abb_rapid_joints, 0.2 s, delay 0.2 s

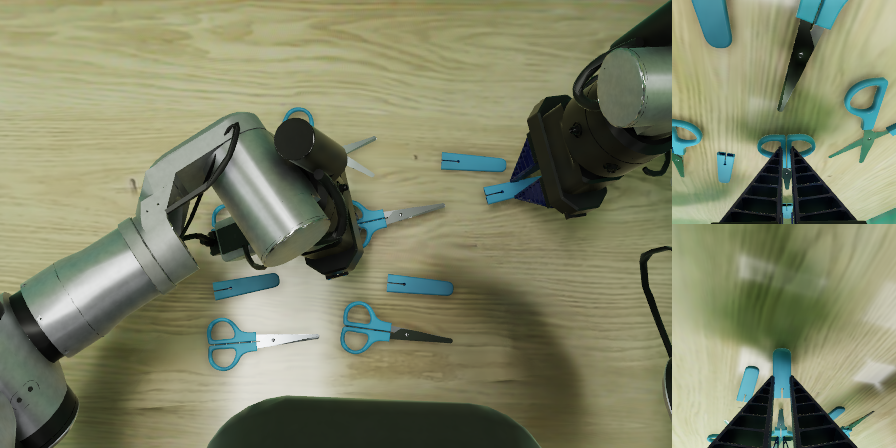R joints -45 -33 23 -58 -61 84 -3, 404 -201 27, -6 25 -97, -97 -26 0, 17. L joints -44 20 -47 -83 44 74 -68, 358 -19 20, 7 -25 -97, 97 25 1, 10. Camera 137 -8 1136, 19 1 -98, 3 -100 0
T_ROB_R: MoveAbsJ [-45.4,-32.6,23.3,-58.1,-60.9,84.0,-3.3], vmax, fine, tool0;
T_ROB_R: g_MoveTo 16.7;
T_ROB_L: MoveAbsJ [-43.8,20.2,-47.1,-82.9,44.2,74.2,-68.2], vmax, fine, tool0;
T_ROB_L: g_MoveTo 9.8;

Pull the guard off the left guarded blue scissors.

T_ROB_R: MoveAbsJ [-46.7,-32.0,22.9,-51.5,-61.5,81.8,-7.9], vmax, fine, tool0;
T_ROB_R: g_MoveTo 0.0;
T_ROB_L: MoveAbsJ [-43.5,19.7,-47.3,-81.5,44.0,73.0,-67.6], vmax, fine, tool0;
T_ROB_L: g_MoveTo 0.0;
